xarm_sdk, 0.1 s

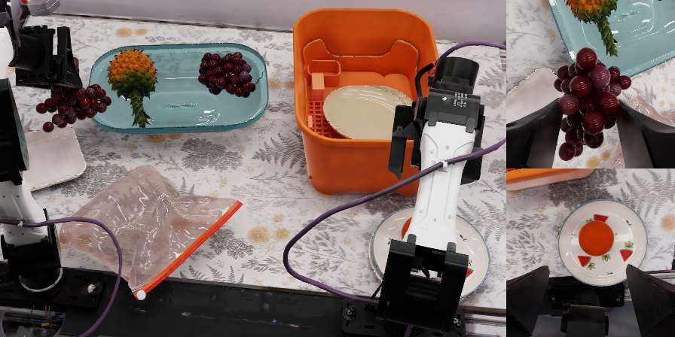R 169 -321 204, 53 -4 -85, -7 -100 0, 87. L 333 332 188, 64 -34 -69, -18 -94 30, 55. Camera -694 -139 1145, 66 8 -74, 12 -99 0
right.set_servo_cartesian([169.3, -321.1, 204.1, 179.9, -31.9, -3.8])
right.set_gripper_position(846)
left.set_servo_cartesian([332.5, 331.7, 188.3, 156.3, -41.4, 5.4])
left.set_gripper_position(528)

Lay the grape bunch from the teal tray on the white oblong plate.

right.set_servo_cartesian([169.2, -321.1, 204.1, 179.9, -31.9, -3.8])
right.set_gripper_position(850)
left.set_servo_cartesian([295.5, 391.1, 163.3, 157.0, -44.3, 8.1])
left.set_gripper_position(131)
